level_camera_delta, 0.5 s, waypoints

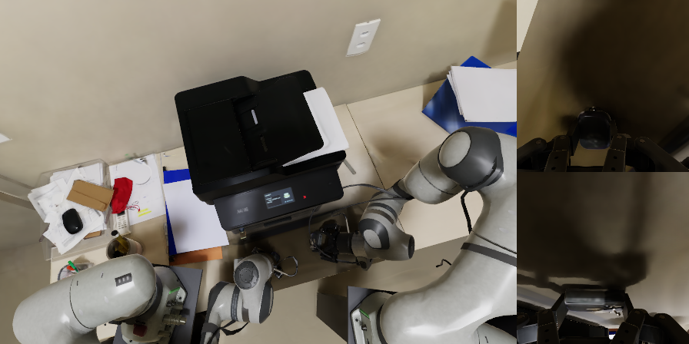R 168 1112 132, -70 71 12, -18 -1 -98, 67. L -5 1111 64, 17 97 16, -74 2 68, 38. Camera 1127, -5 93 36, 100 5 0

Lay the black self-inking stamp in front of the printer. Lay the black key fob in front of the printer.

R500500500500500500521 L500500501501500500527
